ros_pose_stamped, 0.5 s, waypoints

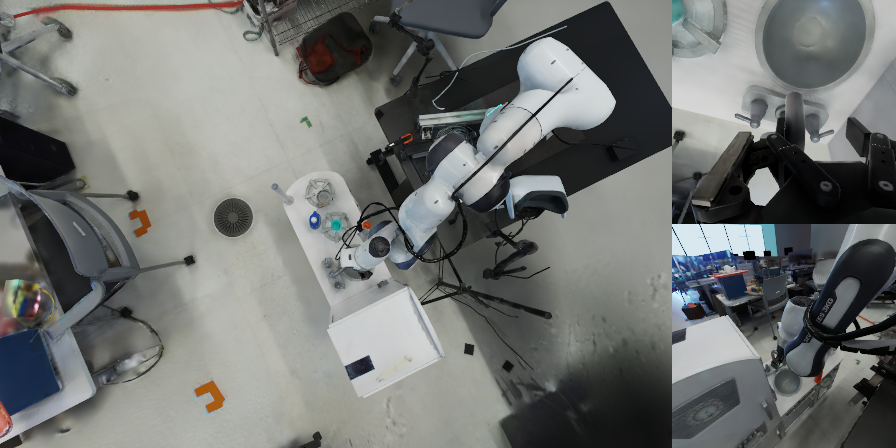R 655 237 132, 30 13 -95, -38 93 1, 63. Camera 683 155 1511, -3 -8 -100, -92 40 0
pose: {position: {x: 0.6547, y: 0.2367, z: 0.1320}, orientation: {x: -0.189, y: 0.968, z: 0.036, w: 0.161}}
gripper: {position: 0.0633}

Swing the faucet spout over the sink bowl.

pose: {position: {x: 0.6621, y: 0.2499, z: 0.1372}, orientation: {x: -0.133, y: 0.976, z: 0.020, w: 0.170}}
gripper: {position: 0.0643}
